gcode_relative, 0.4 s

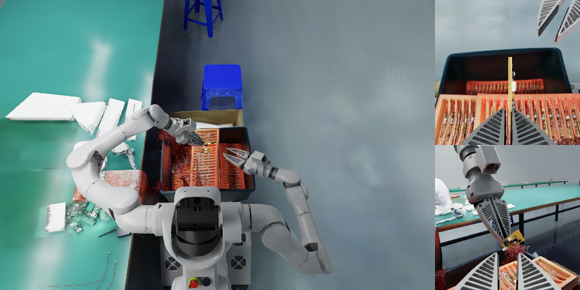R 392 -118 67, 53 82 -21, 83 -55 -6, 24. L 463 14 33, 0 -60 -80, -100 1 -1, 6. Camera -178 -40 1203, 48 -2 -88, -2 -100 2

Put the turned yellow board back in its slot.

T1 G91 G1 X-27.9 Y23.7 Z50.2 A11.0 B-7.0 C17.6 S25.7
T2 G91 G1 X-35.4 Y-9.1 Z32.0 A-15.7 B0.4 C0.0 S0.0
